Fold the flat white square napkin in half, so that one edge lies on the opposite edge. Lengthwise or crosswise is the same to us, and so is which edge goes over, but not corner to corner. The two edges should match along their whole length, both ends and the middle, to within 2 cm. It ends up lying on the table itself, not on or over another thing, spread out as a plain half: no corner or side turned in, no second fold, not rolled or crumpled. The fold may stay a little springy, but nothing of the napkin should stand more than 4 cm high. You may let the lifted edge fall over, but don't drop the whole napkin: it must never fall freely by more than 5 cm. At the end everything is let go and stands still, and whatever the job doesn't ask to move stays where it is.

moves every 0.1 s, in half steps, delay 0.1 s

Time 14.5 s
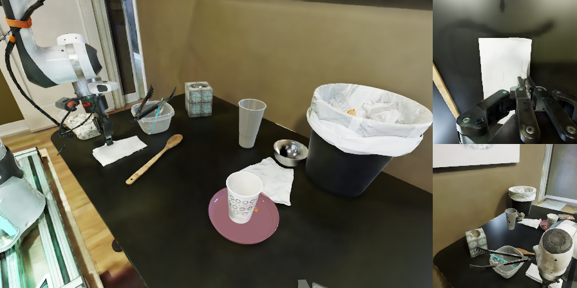C534 R412621418520596480432529567009e405456378

R500500500500500500517
R502498499500500500517
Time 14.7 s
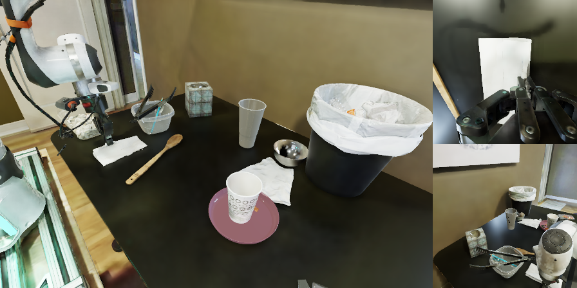C534 R412621418520596480432529567017e405456378

R500498500500500500509
hold
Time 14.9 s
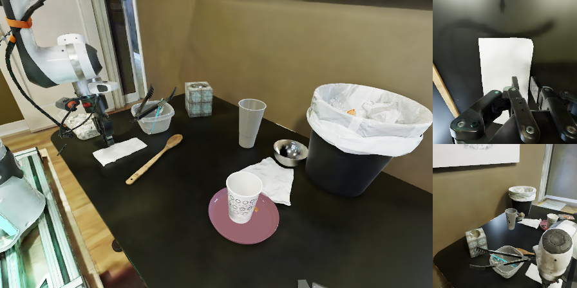C534 R412621418520596480432529567026e405456378

hold
hold
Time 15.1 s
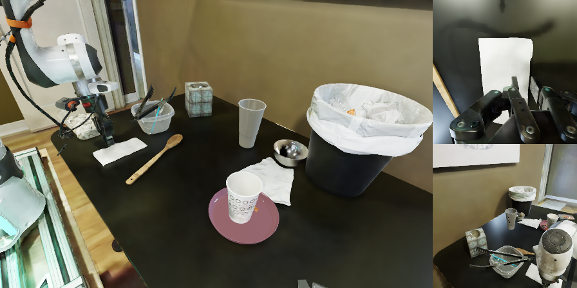C534 R412621418520596480432529567026e405456378

hold
hold
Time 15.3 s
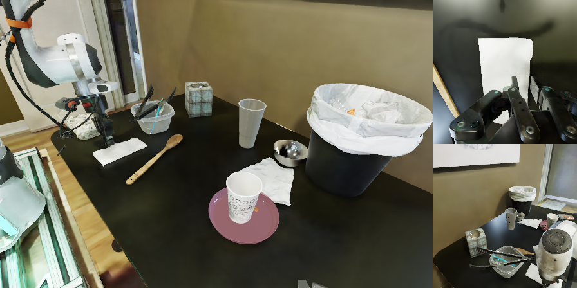C534 R412621418520596480432529567026e405456378

hold
hold
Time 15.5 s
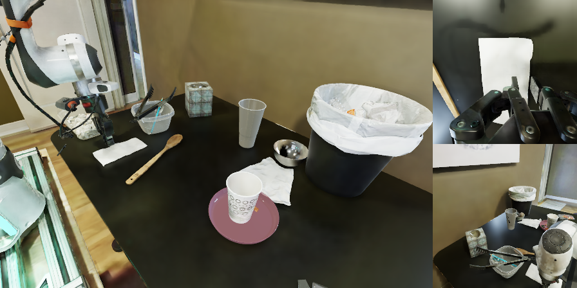C534 R412621419520596480432529567026e405456378

R502484496502500503500
R506468494506500506500
R513432487512500514519
R519398478518498519519
